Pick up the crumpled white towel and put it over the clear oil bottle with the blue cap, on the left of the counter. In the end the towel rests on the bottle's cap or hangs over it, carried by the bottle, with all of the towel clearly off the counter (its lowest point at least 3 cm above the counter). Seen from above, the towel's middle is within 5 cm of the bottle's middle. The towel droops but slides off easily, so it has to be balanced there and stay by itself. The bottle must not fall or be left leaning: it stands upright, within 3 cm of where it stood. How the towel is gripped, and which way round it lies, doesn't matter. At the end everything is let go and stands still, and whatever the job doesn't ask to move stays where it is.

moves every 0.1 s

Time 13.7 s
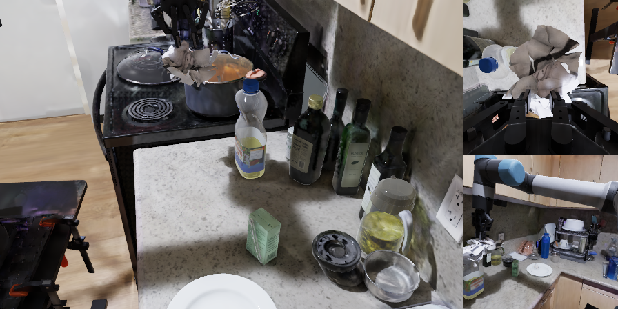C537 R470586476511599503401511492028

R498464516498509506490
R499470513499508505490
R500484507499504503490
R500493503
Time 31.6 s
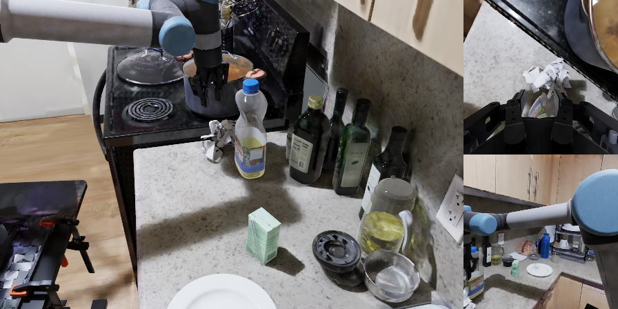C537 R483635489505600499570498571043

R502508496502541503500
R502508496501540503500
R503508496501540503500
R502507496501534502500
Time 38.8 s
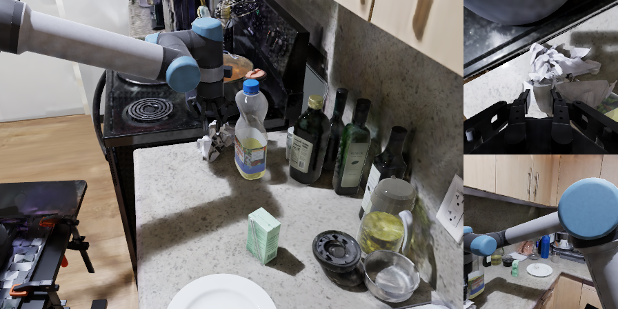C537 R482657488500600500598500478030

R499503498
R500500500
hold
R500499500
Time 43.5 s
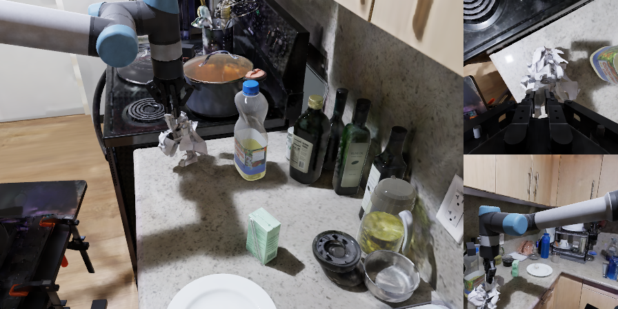C537 R458634470501600500598499478013

R502502495509503497490
R503504492515505495490
R503505490517507493490
R503507489519507493490
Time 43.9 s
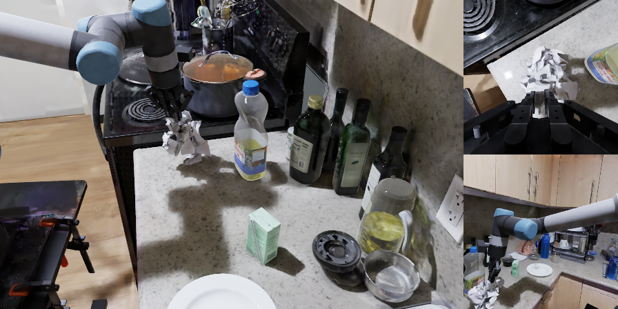C537 R459635467508598518596497472013

R503507489519508493490
R503507489519507493490
R503507489519507493490
R503507489519507493490
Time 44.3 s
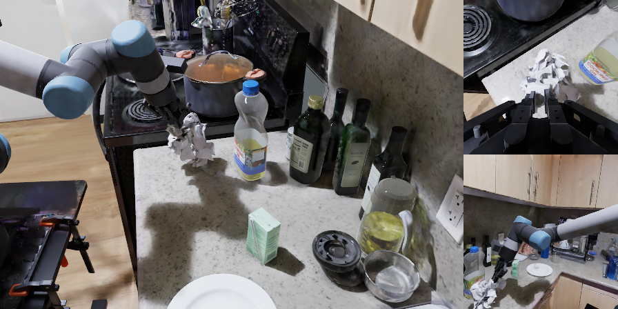C537 R460637464518591537593497463013

R504507489520508493490
R503506490518507493490
R503506490517506494490
R502505492514505495490
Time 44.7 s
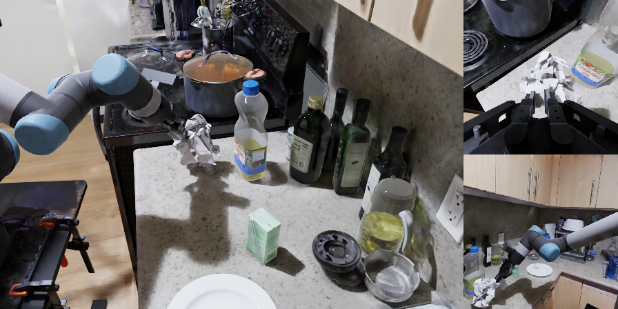C537 R462639460530577556589498454013

R502505492513505495490
R500504496507503497490
R499503498503501499490
R499503501
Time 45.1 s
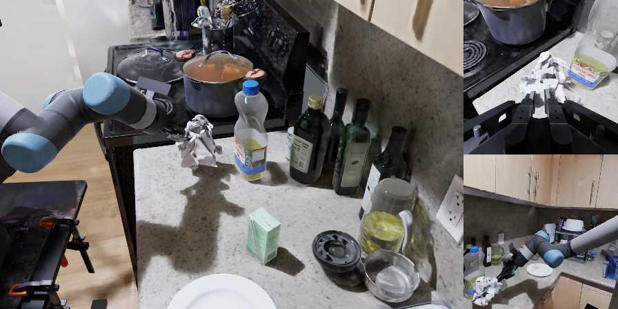C537 R462640458535571561587499451013

R499502501
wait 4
R497505496502500500490
R495509490504500499490
R491514483506500497490
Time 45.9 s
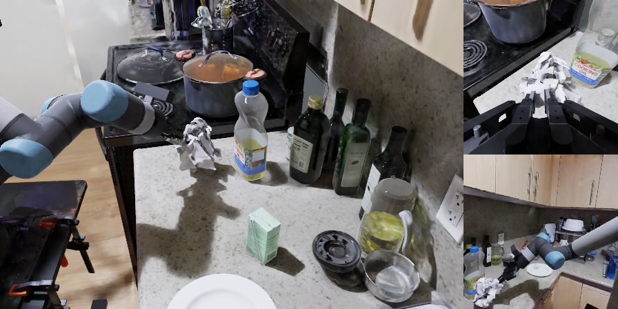C537 R461642456535569563587500451013

R490516479507500496490
R489518476507500495490
R489517476507500495490
R490516478507500496490
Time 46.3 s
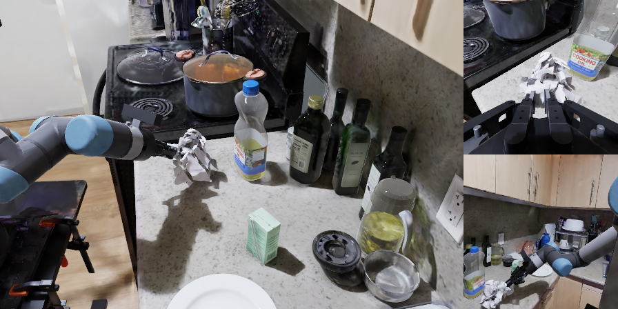C537 R457648448539561569587500451013

R491514481506501497490
R493511484505501497490
R493510487504500498490
R496506492
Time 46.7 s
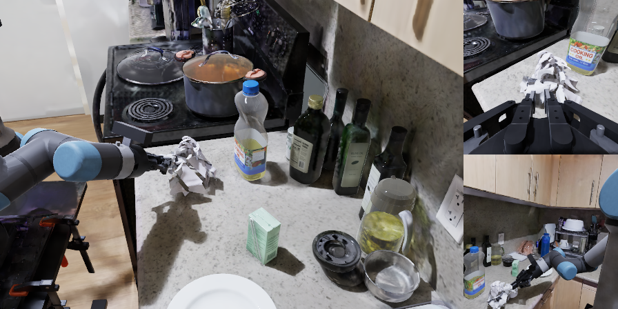C537 R455652443541555572587500451012

R499503496
hold
hold
R500501499
R500502499
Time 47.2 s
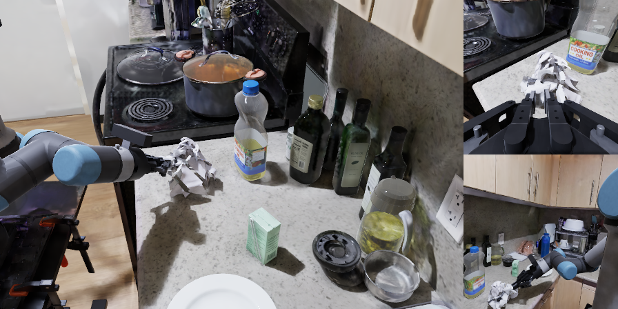C537 R454652442541555573587500451012

R500503499
R500504500
R500504500
R500503500
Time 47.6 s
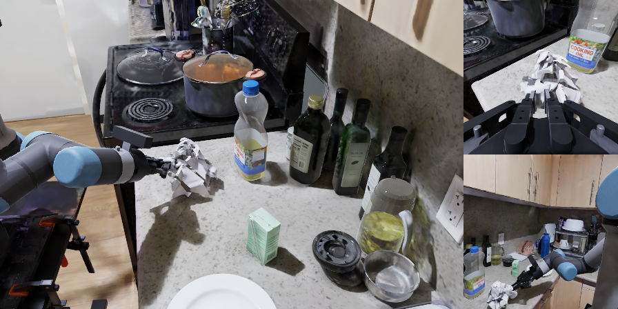C537 R455653442541555573587500451012

R500503500
R500503500
R500503500
R499502500
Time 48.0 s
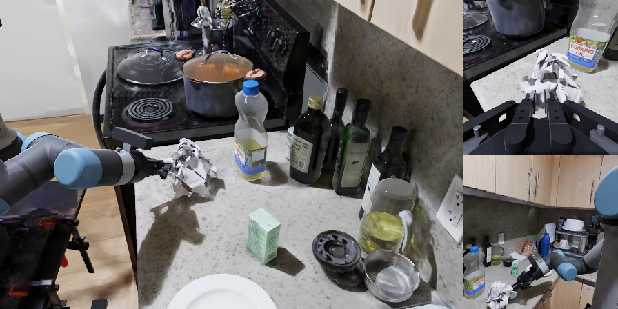C537 R455654442541555573587500451012

R499503500
R499503500
R500503500
R500503500
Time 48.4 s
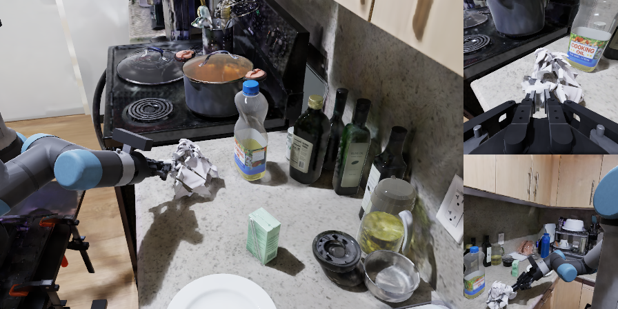C537 R455655442541555573587500451012

R500503500
R500503500
R500503500
R500504501
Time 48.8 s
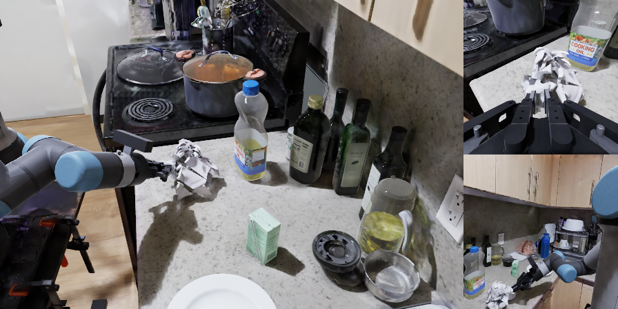C537 R455656442541555573587500451012

R499504501
R499504501
R499503500
R500503500
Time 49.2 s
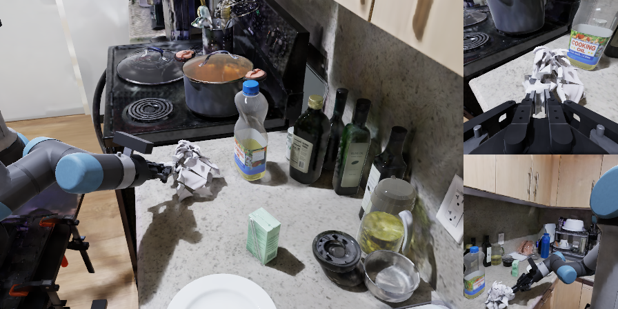C537 R455657442541555573587500451012

R500503500
R500503500
R499503501
R499502501
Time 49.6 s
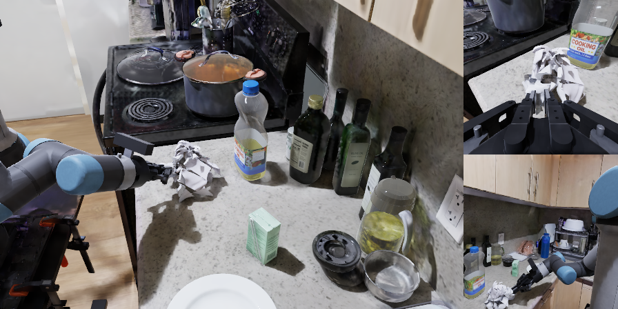C537 R455658442541555573587500451012

R499503500
R500503500
R500504500
R500503501
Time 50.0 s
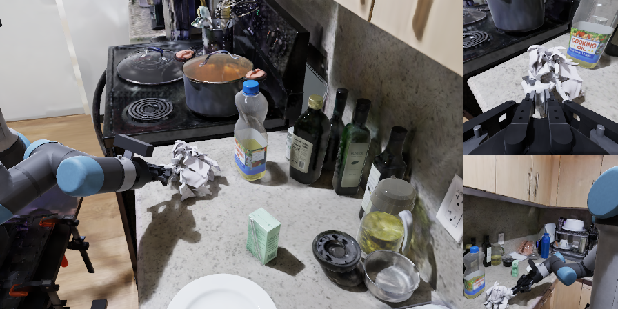C537 R455659442541555573587500451012

R499503501
R499503501
R499504500
R500504500
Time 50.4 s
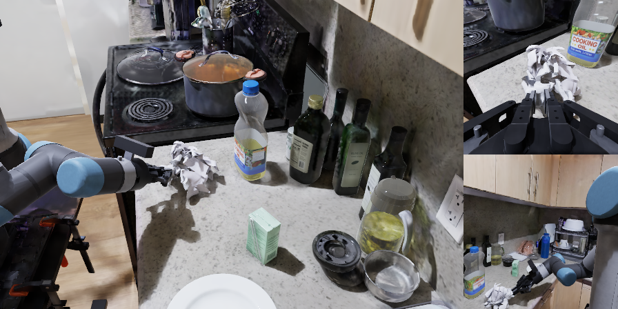C537 R455660442541555573587500451012

R500504500
R500503501
R499503501
R499503501
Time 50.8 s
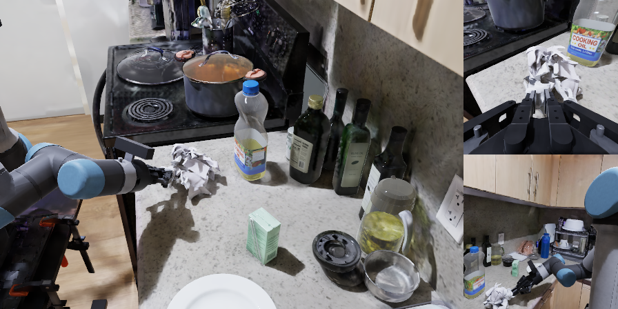C537 R455661442541555573587500451012

R499504500
R500500500
R500500500
R500499500
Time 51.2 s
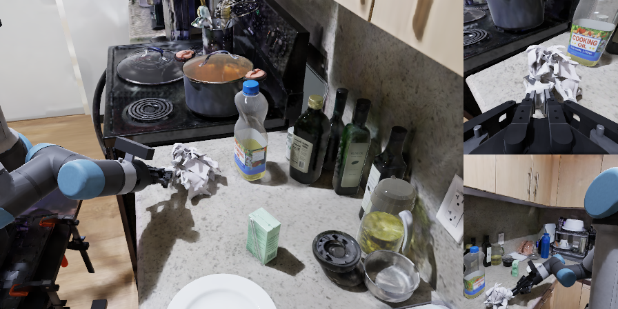C537 R455661442541554573587500451012

hold
hold
hold
hold
R500499500500500500514
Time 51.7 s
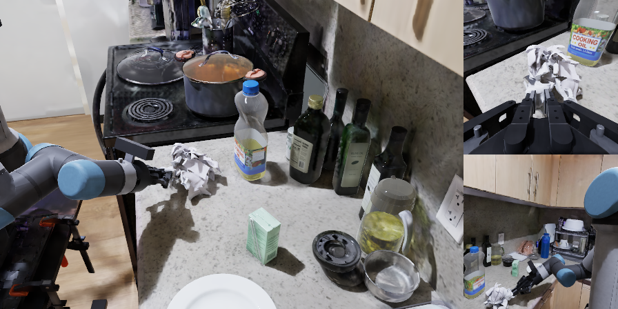C537 R455661442541555573587501451012

R500499500500500500510
R500499500500500500510
hold
hold
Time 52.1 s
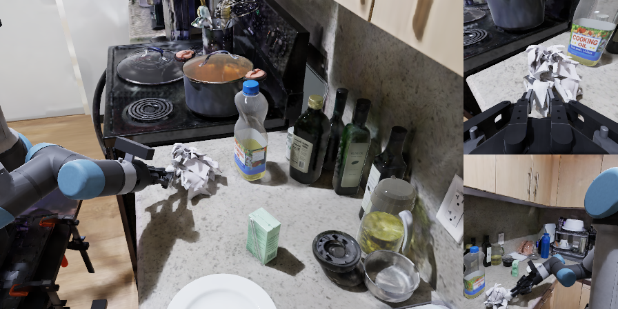C537 R455661442541555573587501451022

hold
hold
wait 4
R500500499500500499512
R499499498500500499512
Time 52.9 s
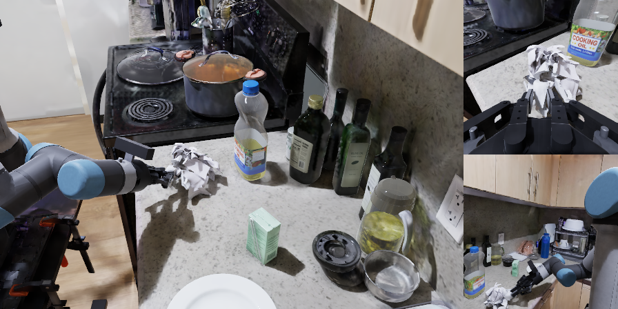C537 R455661442541554573587500451028

R497497495500500500514
R495494492
R492491487
R491488484
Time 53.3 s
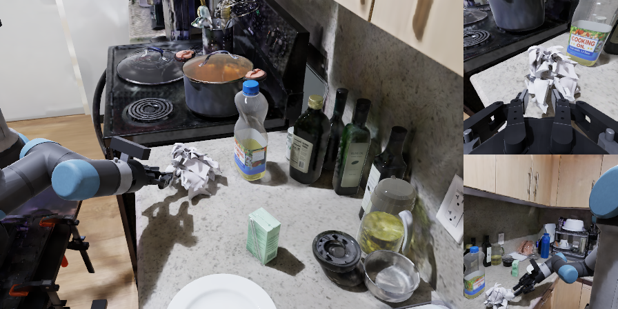C537 R453658439541554573587501451036

R493487487
R497486492
R499483497494493498500
R498480497488486497500
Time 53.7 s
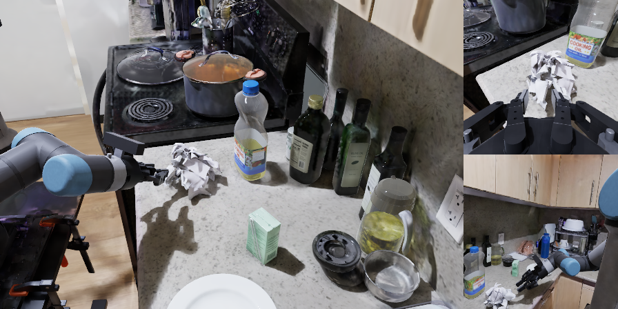C537 R451654436540555573588500452036

R499477500482478496500
R500478503480475496500
R503479507479473495509
R503481509479472495509
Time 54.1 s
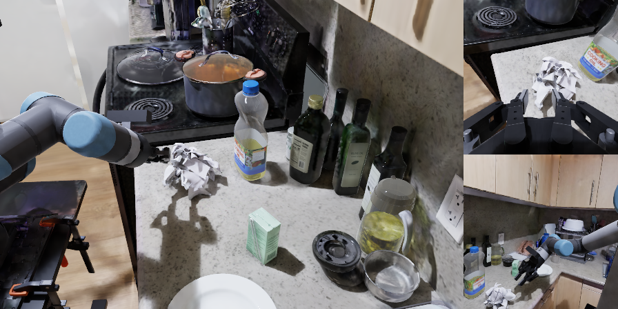C537 R451645437522571567597486482037

R505483512479473495518
R506485514479473495510
R508488516479473495518
R508489517479473496510
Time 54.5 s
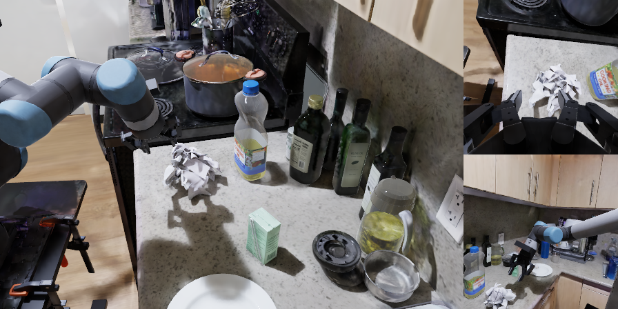C537 R454639442506587549595480525059

R509491518478473496518
R509492518478473496510
R510493518479472496519
R510493518479473496511
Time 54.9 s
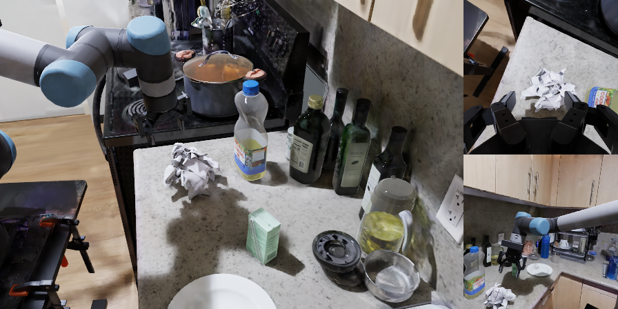C537 R457635448498597524579487560078

R509494516481476496511
R507495514483479496500
R506497511487483498500
R505497510490486498500
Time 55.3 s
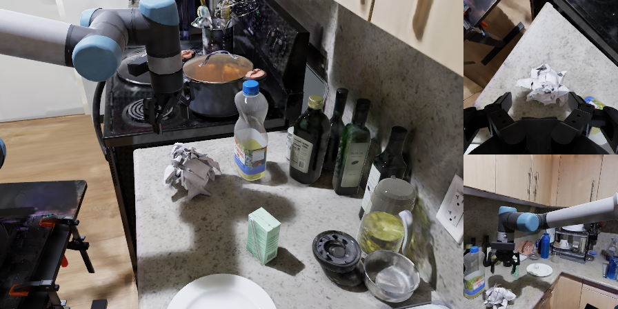C537 R460633453500600503560498580085

R503500505494493499500
R501501502498497500500
R501502500
R500502501
